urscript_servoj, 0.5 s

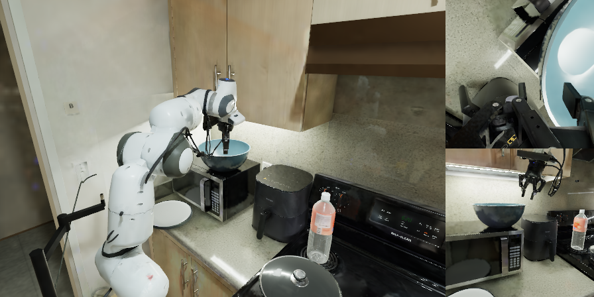R joints 1 9 16 -82 5 104 64, 634 197 453, 18 17 -97, 72 64 25, 45. Camera -232 -530 858, 71 61 -33, 65 -76 0
servoj([0.0118, 0.1590, 0.2706, -1.4288, 0.0867, 1.8153, 1.1230])
rq_move(126)

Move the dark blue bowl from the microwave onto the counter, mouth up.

servoj([0.0262, 0.1858, 0.2730, -1.5473, 0.0799, 1.9674, 1.1248])
rq_move(127)
